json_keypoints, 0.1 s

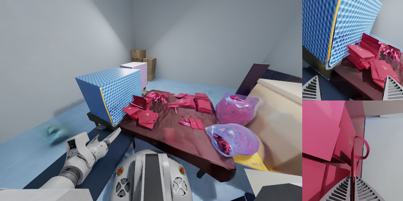R -320 -747 185, -2 -96 -27, 0 -27 96, 4. L 204 253 234, 92 -2 -39, 12 -94 32, 119. Base. Camera -115 25 661, 85 -3 -53, -2 -100 2
{"right": {"points": [-318.3, -631.2, 217.8, -320.2, -743.4, 173.8, -320.3, -750.0, 197.1]}, "left": {"points": [93.7, 255.4, 281.6, 212.3, 187.9, 256.5, 195.7, 318.9, 212.2]}, "base": [0.0, 0.0, 0.000]}

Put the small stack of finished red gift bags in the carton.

{"right": {"points": [-318.3, -631.1, 217.6, -320.3, -743.9, 175.5, -320.4, -749.3, 194.7]}, "left": {"points": [93.8, 255.4, 281.5, 212.4, 187.9, 256.4, 195.7, 318.8, 212.1]}}
